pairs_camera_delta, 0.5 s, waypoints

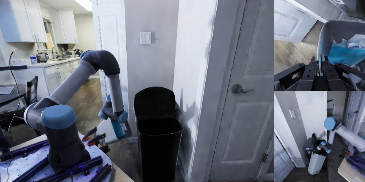R -208 199 1269, -4 50 87, 45 78 -43, 4. Camera 1262, -2 -95 -33

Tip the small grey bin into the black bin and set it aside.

position x=-55 y=-131 z=-129 rotation rx=+18.5 ry=-12.6 rz=-3.0 grip=-4
